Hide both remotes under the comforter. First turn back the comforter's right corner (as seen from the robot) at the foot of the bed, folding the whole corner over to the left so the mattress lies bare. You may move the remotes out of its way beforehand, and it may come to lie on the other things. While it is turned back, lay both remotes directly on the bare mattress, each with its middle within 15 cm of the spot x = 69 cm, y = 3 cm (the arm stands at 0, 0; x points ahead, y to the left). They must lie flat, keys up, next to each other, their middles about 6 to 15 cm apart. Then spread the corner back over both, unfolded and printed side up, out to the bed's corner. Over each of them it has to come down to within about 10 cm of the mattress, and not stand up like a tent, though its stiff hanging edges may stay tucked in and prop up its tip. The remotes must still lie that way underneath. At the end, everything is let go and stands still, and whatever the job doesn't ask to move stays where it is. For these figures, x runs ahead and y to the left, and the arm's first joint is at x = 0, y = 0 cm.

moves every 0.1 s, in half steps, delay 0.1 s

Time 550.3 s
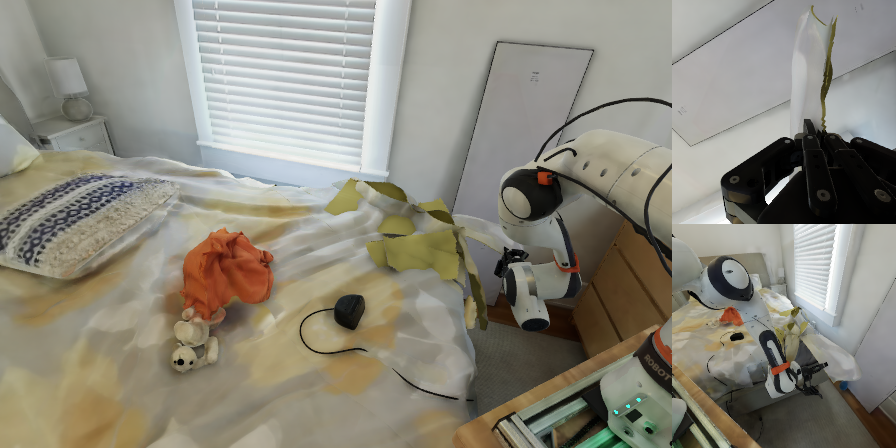C534 R656689497517503598452588506005e609575406

R493422493508496479495
R488434496507498484495
R486444500508498490495
R483452503507498493495
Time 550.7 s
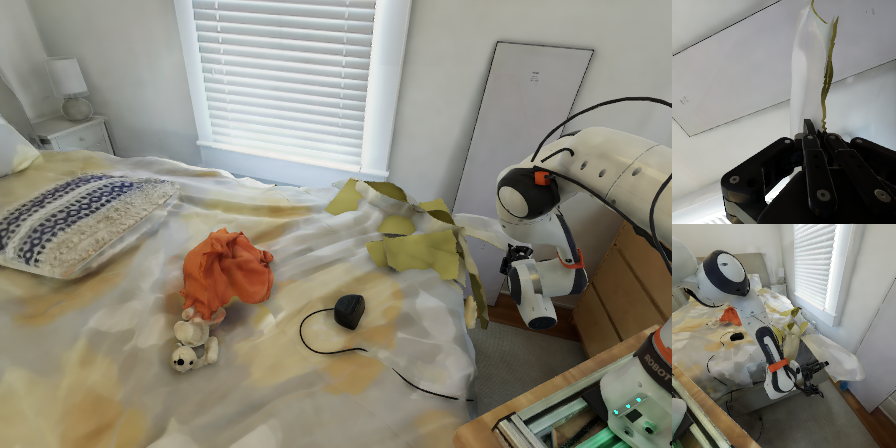C534 R658684495516502599459591505005e606573405

R483456506508498495495
R483458506508498495495
R483458506508500495495
R483464506507500496495
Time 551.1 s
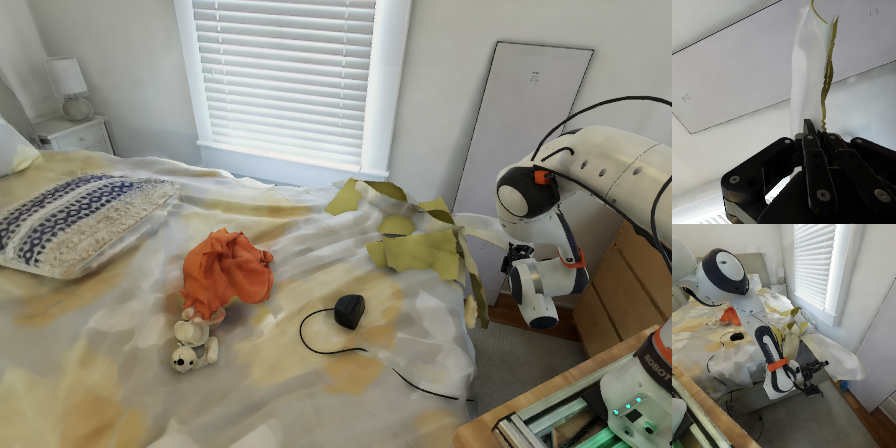C534 R658682495516501599460591506005e605572405

R483474506
R485484507
R491492508
R495498508
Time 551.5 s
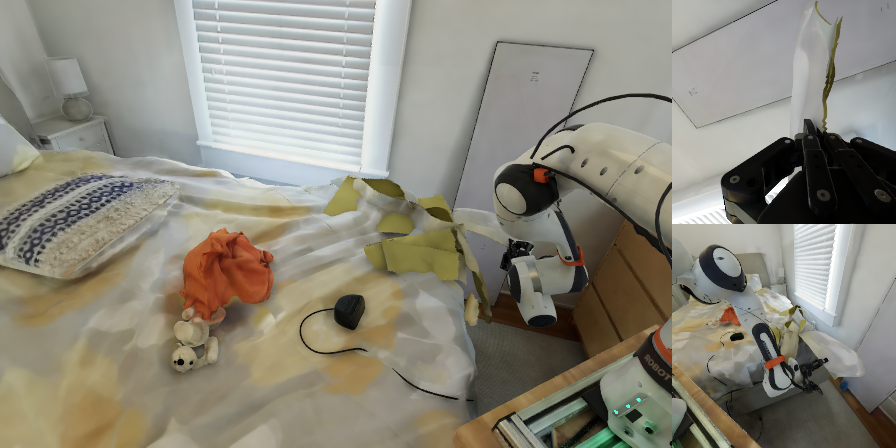C534 R656678495516498599461592508005e603570404

R499502506
R499504506
R499504506
R499504506
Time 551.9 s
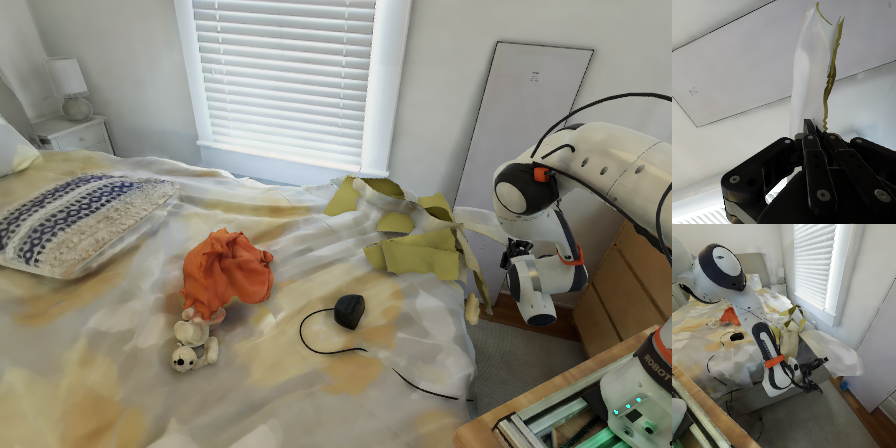C534 R656678495516498599462592508005e603569404

R499504506
R498504504
R499504503
R499504503
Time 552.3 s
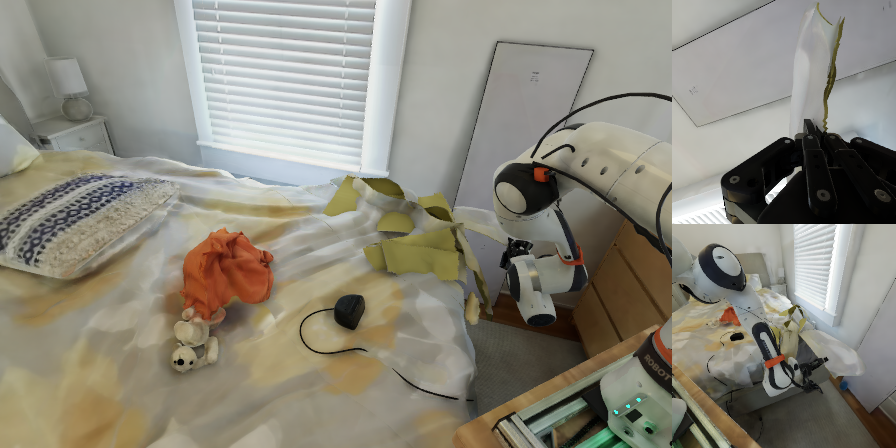C534 R656678495516498599462592508005e603569404

R499506503
R499506503
R503484493498500485495
R507462484494500468495
R509442473493500455495
R507428465490500447495
R502422458490500443495
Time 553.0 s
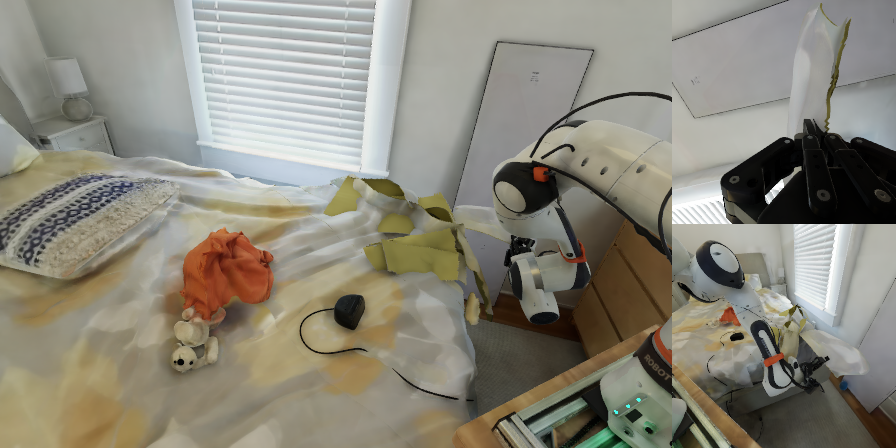C534 R658674495517497598475597508005e601567403

R499422456489498441494
R490422457487498442494
R482424460486498443493
R467422466485500446493
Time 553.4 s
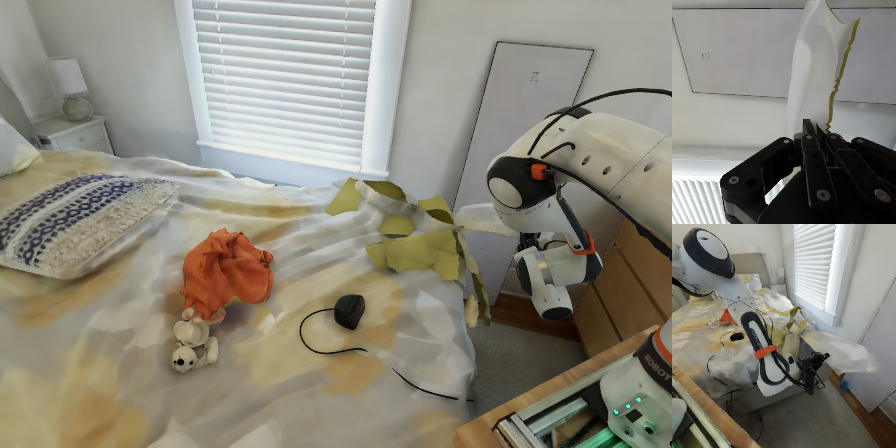C534 R660663489517496598503600504006e594561399

R455422474484500448494
R448420478485502450495
R446424477484502451495
R440428479484502451495
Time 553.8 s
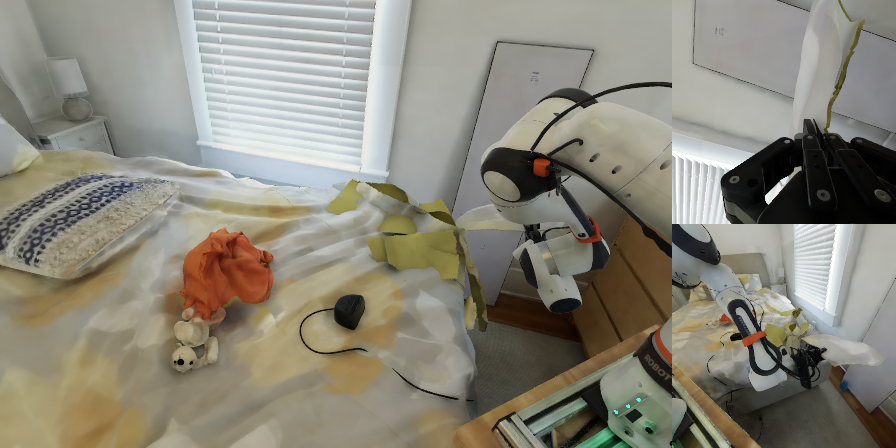C534 R657652485517498598530595497005e586553392

R438434480484500451495
R439444482486502455495
R440454483487504461495
R443464484489506464495
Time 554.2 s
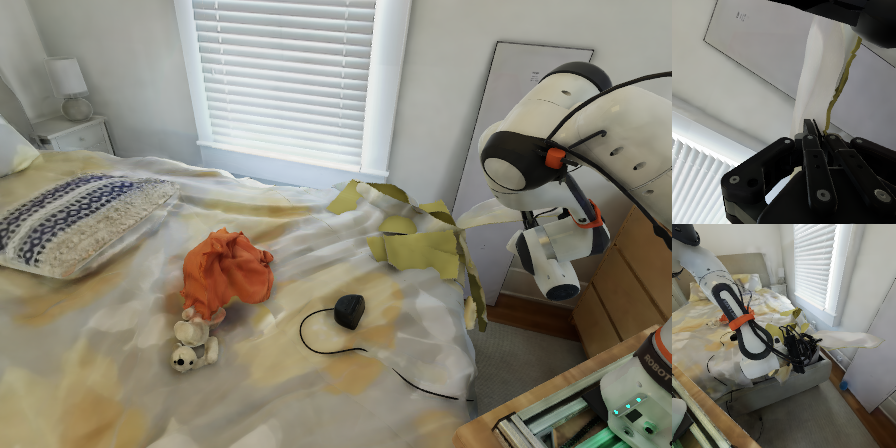C534 R650640483520498598552585491005e580542383

R443472484489508467495
R442476487489508467495
R442480487487508468495
R445482487487510468495
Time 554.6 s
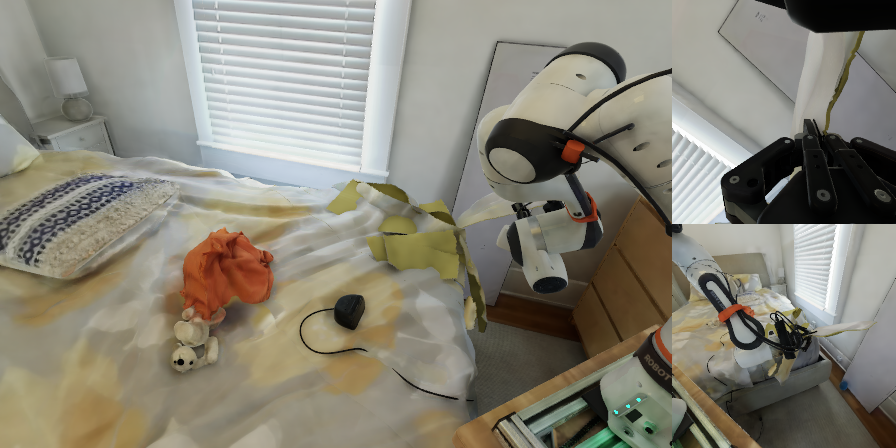C534 R643632481524496597565575487005e577535375

R445484487487510468495
R460498489489506479495
R476510492488504489495
R491522494491502496495
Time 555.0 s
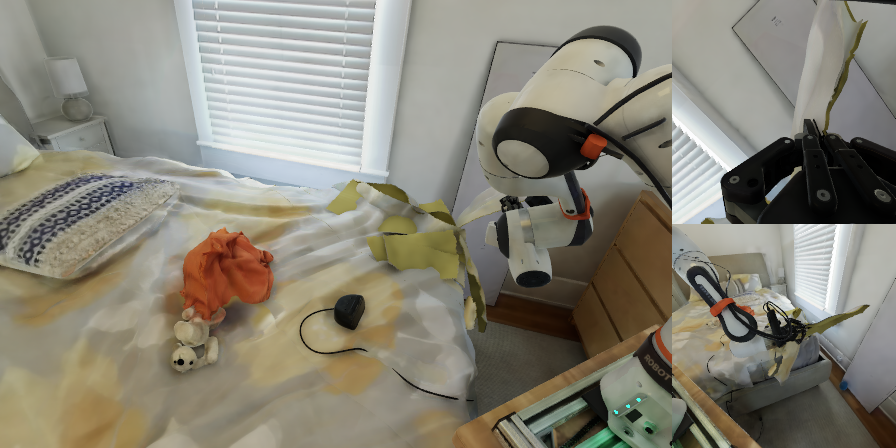C534 R636627481527494596575564483005e575530369

R499526494490502499495
R501528494490502499495
R501528494491502501495
R501528494491502501495
R501528494491502501495
R501528494491502501495
R501528494491502501495
R501528494491502501495
R501528494491502501495
R501528494491502501495
R497528488502508496495
R492528484515516490495
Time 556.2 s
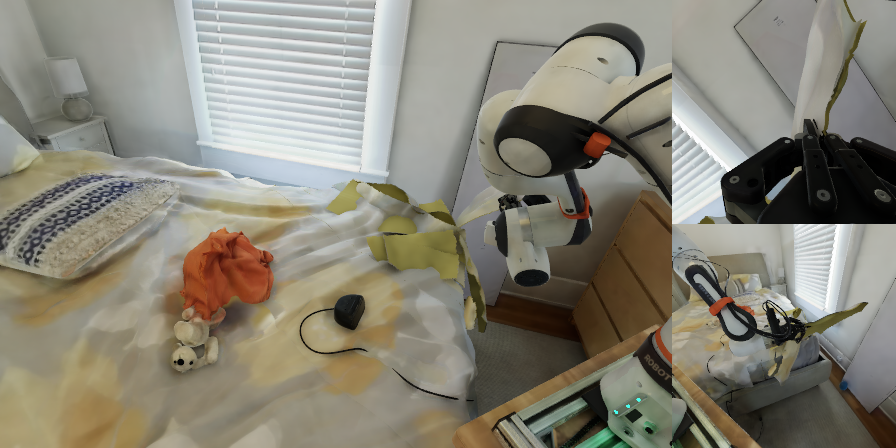C534 R636626480527494596575563483005e575530368

R489530479526522486495
R489532479532522483495
R493536481527514483495
R498540485521506485495
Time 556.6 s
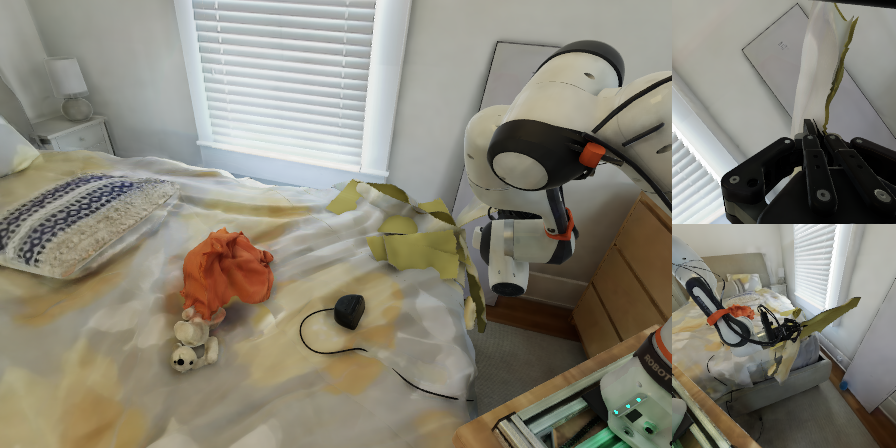C534 R632625477536479591577561484005e572535368

R499540487515502486495
R497540488513500487495
R494540487511498488495
R494540487510498486495
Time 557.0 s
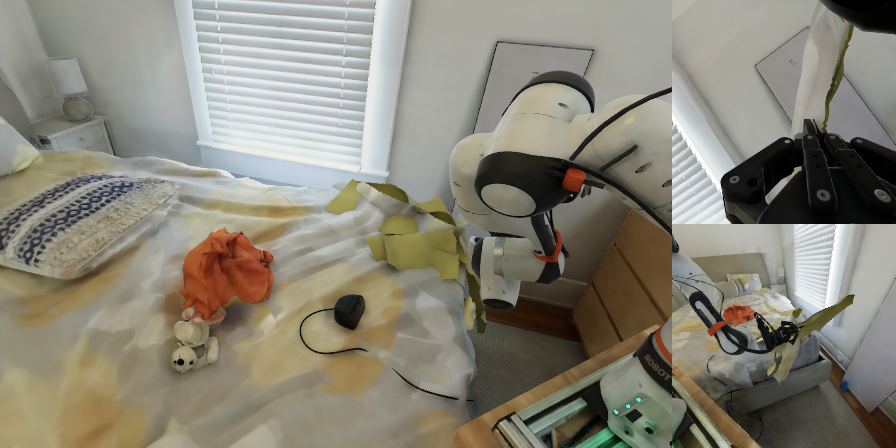C534 R631625474535467588581557489005e568544367

R494540487510498486495
R495540489509498487495
R497540492507500489495
R499542494507500489495
